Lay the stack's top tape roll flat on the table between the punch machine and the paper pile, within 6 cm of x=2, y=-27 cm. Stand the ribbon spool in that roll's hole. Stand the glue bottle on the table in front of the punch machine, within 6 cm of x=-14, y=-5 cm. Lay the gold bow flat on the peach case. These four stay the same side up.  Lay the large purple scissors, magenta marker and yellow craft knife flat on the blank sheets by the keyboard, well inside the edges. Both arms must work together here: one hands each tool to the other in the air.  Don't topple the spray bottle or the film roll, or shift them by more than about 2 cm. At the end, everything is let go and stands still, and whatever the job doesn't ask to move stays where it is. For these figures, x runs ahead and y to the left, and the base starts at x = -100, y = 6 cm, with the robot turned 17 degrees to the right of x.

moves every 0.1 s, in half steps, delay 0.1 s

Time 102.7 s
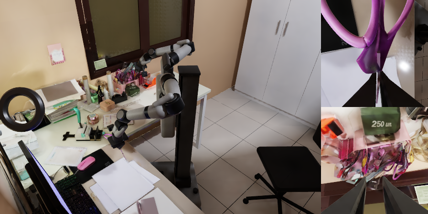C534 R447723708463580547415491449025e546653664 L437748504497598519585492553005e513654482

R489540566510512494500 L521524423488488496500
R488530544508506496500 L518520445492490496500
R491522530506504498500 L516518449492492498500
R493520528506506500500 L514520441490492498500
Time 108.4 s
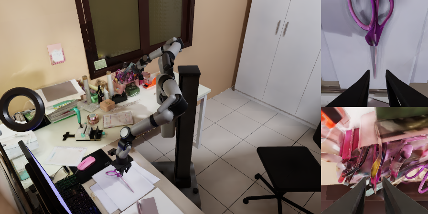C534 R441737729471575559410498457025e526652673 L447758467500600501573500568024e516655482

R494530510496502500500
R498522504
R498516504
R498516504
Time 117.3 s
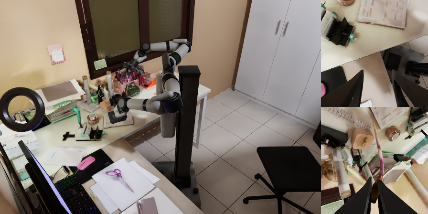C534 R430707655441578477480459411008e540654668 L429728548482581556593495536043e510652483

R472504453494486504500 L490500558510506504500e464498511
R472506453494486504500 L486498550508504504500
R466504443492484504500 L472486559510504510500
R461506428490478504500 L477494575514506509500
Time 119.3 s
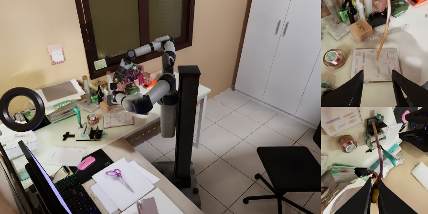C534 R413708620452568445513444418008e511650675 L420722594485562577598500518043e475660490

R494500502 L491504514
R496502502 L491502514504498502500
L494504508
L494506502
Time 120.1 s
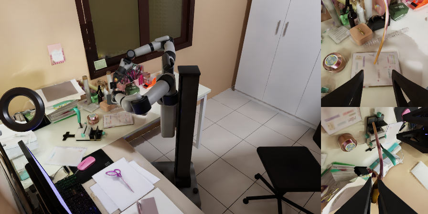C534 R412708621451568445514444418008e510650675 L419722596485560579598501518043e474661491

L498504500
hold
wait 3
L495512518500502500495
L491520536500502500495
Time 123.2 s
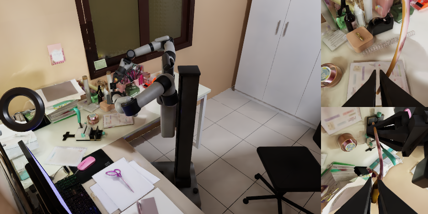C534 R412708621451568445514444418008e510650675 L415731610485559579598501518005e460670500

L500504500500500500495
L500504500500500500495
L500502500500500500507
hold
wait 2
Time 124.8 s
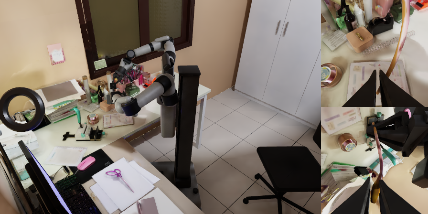C534 R412708621451568445514444418017e510650675 L415731610485559579598501518005e460670500

hold
hold
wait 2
R512486512 L493516486
R523472525 L483530473498500500500
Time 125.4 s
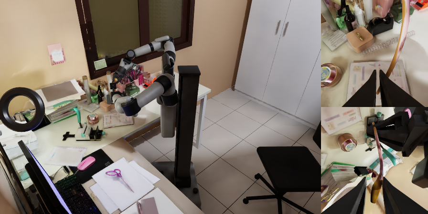C534 R412708621452568445514444418024e511650675 L415731610485559579598502518005e460670500

R530464545502506496495 L490530450492496496500
R530462563504514496495 L505526428486490491500
R528472559506516494494 L513516432486492491500
R520490553506518492500 L517506435486492491500
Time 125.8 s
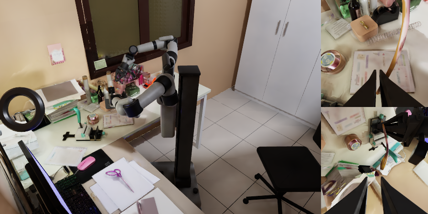C534 R418702629452571448509445417019e518650674 L414736601483564575598501522005e464669497

R512502545508520492500 L521502431484490489500
R512510547508522490500 L525504423482490489500
R511506530504516494500 L516502449488494492500
R511506530504514492500 L518502449488492492500
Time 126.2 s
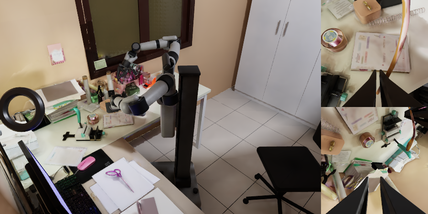C534 R419702638449575459496450414017e523650673 L417736587482572567596498529005e471663492

R511508538506518492500 L524504439484492489500
R512510546508522490500 L527502425482490489500
R509506534506516494500 L514500446488492494500
R509506532506516494500 L518502449488492494500
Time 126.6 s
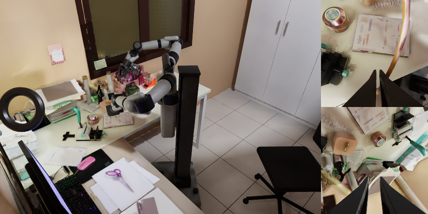C534 R421704644449580468483455413017e526650673 L420737576482579558594496535005e479658490

R511508538506520492500 L526506439486492489500
R510508546506522490500 L529506427484490489500e549488484
R507504532504516494500 L516502449488492494500e535494487
R505504534506516494500 L520504451490494494500
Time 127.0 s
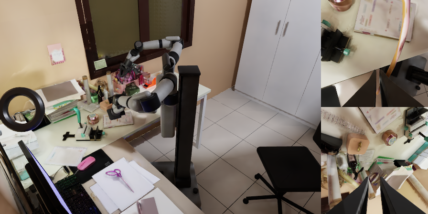C534 R423706651451584478471460413017e528651672 L424738564483585549591495541005e486655487

R509506538506520492500 L522506441488494492500
R510508546508522492500 L525506425486492491500
R507508534504516494500 L518506447490494496500
R507508534504516494500 L522506451490494496500
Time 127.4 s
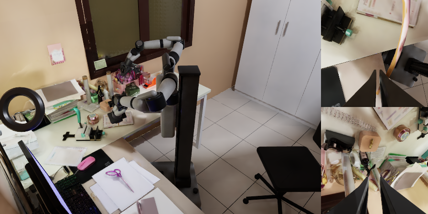C534 R424707658453587488459466415017e530651672 L427738553485589542589494546005e493653486

R509508540506520492500 L526510441488494494500
R510510548508524490500 L531512427486492491500
R509506532506518494500 L520508447490494494500
R509508532504516494500 L520508453492496496500
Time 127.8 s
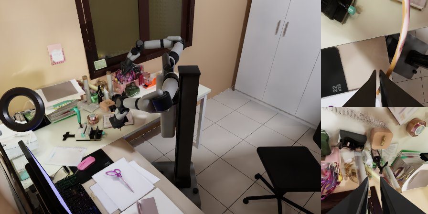C534 R425709665456590498448473419017e530651672 L431740541486593534586494550005e500652485

R511510538506520492500 L526512443492496494500
R512512544508522490500 L533516427490492492500
R509506532504516494500 L520508449492494496500
R509506532504516494500 L520510451492496496500
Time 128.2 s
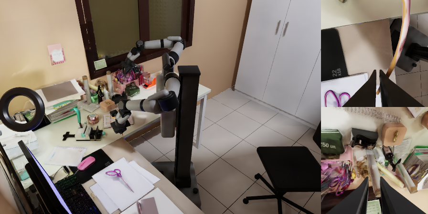C534 R426710672461592507438479425017e531651672 L436742531488595528584494553005e507652484

R511508540506520492500 L526514441492496496500
R512512546508524490500 L535520429490492494500
R511508532504518492500 L522512451494494496500
R511508530504516492500 L520510451494496496500
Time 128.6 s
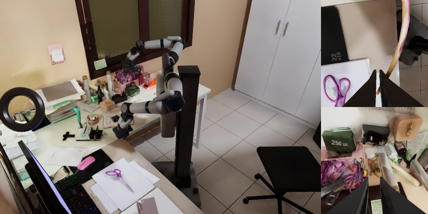C534 R428712679467593516428486432017e530650672 L441745520490597523583495556005e514652484

R511508538506518492500 L524514439494496496500
R510512544506522490500 L531520427492492496500
R509508528504516494500 L520512451496494498500
R507508528504516494500 L520512455496496498500
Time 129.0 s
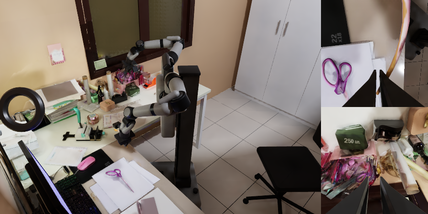C534 R430713687474594523419493441017e529650672 L445748509492598517581496559005e520652485

R509510532506518490500 L524516445494498498500
R511514540508522488500 L531520429492494496500
R505508524504514494500 L522514453496496496500
R507510526504514494500 L520512455496496496500
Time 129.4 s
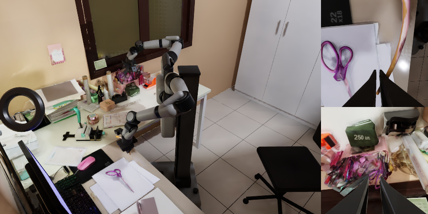C534 R431715694483594531413500451017e527650672 L450750498494599513579497561005e525653485

R509510536506518490500 L526516447494496496500
R510512542508522488500 L533520429492494496500
R505510526506514492500 L524514453496496496500
R503512528504514494500 L524516455496496496500
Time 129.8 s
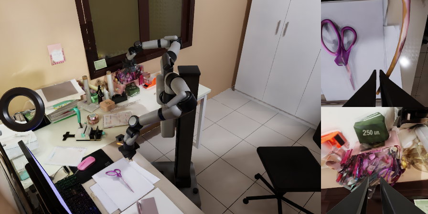C534 R433716701491593536408506462017e524650673 L454753487495600508577499564005e528654486

R505516540506518492500 L528522447496496496500
R506518550508522490500 L535526431492494494500
R505514530506514492500 L528520455496496494500
R499518538506514490500 L525528463498498494500
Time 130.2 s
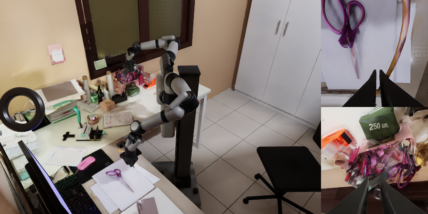C534 R434719709500592540404512474017e520650674 L457755476496600503575501566005e529654486

R496526556508520488500 L526538453498498496500
R496534562510522488500 L532544445494496494500
R494538554508518488500 L523546463
R488538558508518490500 L511550476
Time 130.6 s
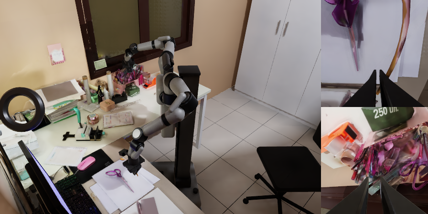C534 R433724719512589545403519487017e512651676 L462761467499600500573501568005e528654486

R486540562508520490500 L513556480
R493530536504512492500 L512540490
R493526528504510494500 L510540494
R493524538504512494500 L504548490
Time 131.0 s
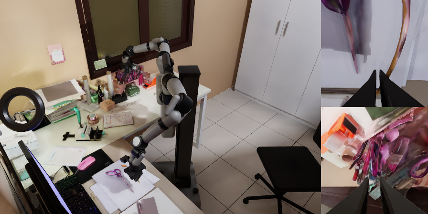C534 R431730730521586547403524499017e501655678 L463769463499600499574501568005e521655484

R493516530504510496500 L508550492
R502514506 L506540502
R500504496 L502522506
L502512504
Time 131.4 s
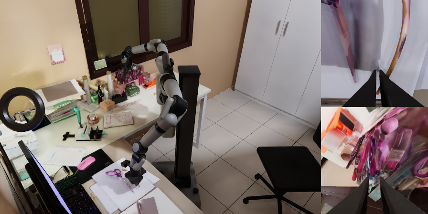C534 R430732735524585547403526504017e497657678 L464775462499600499574501568005e516657482

L500506500500500500521
L500506500500498500521
L502504500500498500514
L504504500
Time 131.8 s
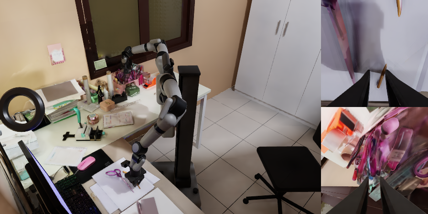C534 R430732734525585547404526504017e497657678 L464776462499600500574501568024e515657482

L502504500
L502504500
L502504500
L502484500
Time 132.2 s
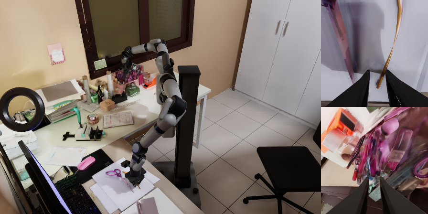C534 R430732734525585547404526504017e497657678 L464776462499600500573501568025e516657482

L500466500
L502450502
L496446498
L496452500
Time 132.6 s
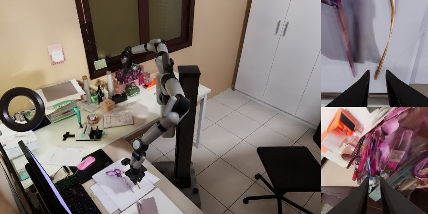C534 R430732734525585547404526504017e497657678 L465771462500600500573500568025e520656483

L498460498
L498468500
L496478500
L494482500
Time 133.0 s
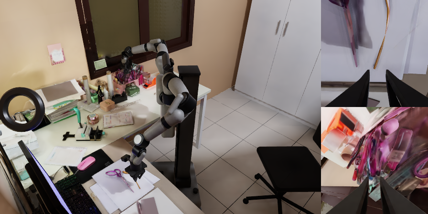C534 R430732734525585547404526504017e497657678 L465765462501600500573500568025e526655485

L496482500
L496480500
L496482500
L496482500
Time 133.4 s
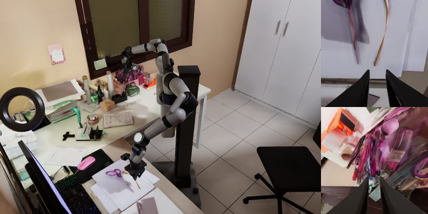C534 R430732734525585547404526504017e497657678 L465762462500600500573500568025e528654486

L496482500
L496484500
L496490500
L498494500
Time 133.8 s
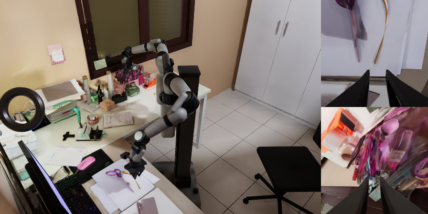C534 R430732734525585547404526504017e497657678 L465760462500600500573500568025e530654486

L498494500
L498496500
L496496502
L496498502
hold
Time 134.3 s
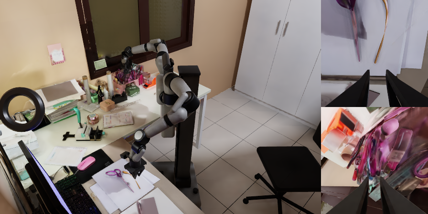C534 R430732734525585547404526504017e497657678 L465759462500600500573500568025e530654486

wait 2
R504516508
R505526514500498498500
R505530516
R506520512
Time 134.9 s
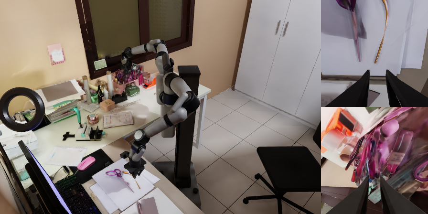C534 R430734735525584548404527504017e496657679 L465759462500600500573500568025e531654486

R504518508
R504518508
R506518510
R506516510
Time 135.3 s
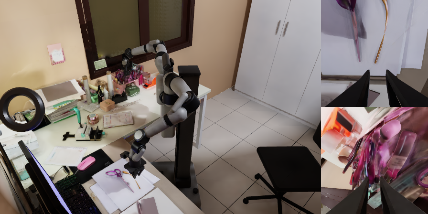C534 R431737736525584548404527504017e495658679 L465759462500600500573500568025e531654486

R506516512
R506518510
R506516508
R504510506
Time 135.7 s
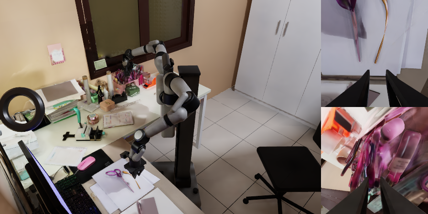C534 R431739738525584548404527504017e494659679 L465759462500600500573500568025e531654486

R504506504
R502506504
R502506502
R502504502
R502504502
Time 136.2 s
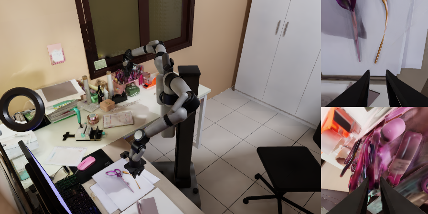C534 R431740738525584548404527504017e494659679 L465759462500600500573500568025e531654486

R504504502
R502504502
hold
hold
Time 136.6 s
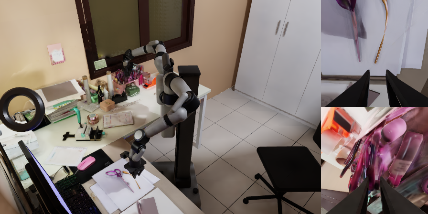C534 R432740738525584548404527503017e494659679 L465759462500600500573500568025e531654486

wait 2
R504506504
R508510510
R510514512
R510516512
